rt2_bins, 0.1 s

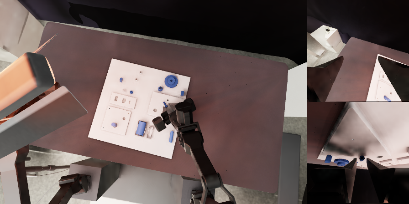R 371 -71 40, 53 43 -73, -62 78 1, 24. L 350 363 302, 74 23 -63, 31 -95 2, 86. Camera 221 -38 965, 17 3 -98, 13 -99 -1

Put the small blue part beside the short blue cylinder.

0 128 128 128 128 128 128 185 128 128 128 128 128 128 0
